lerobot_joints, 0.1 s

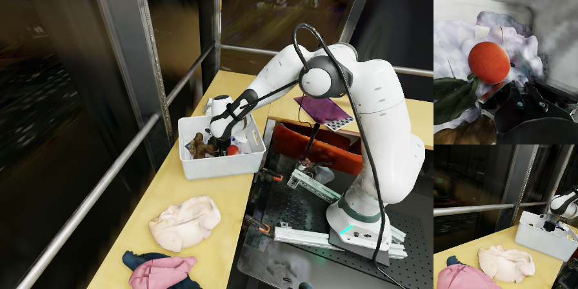R joints -19 38 7 -113 9 140 -53, 548 -87 33, -14 21 -97, -52 82 25, 20. Camera 289 568 907, 29 -63 -72, -91 -41 0
{"j1.pos": -18.6, "j2.pos": 37.6, "j3.pos": 6.6, "j4.pos": -113.1, "j5.pos": 9.2, "j6.pos": 139.5, "j7.pos": -52.9, "grip.pos": 23}

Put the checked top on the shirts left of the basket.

{"j1.pos": -18.9, "j2.pos": 36.8, "j3.pos": 6.7, "j4.pos": -114.8, "j5.pos": 10.4, "j6.pos": 140.5, "j7.pos": -54.2, "grip.pos": 0}
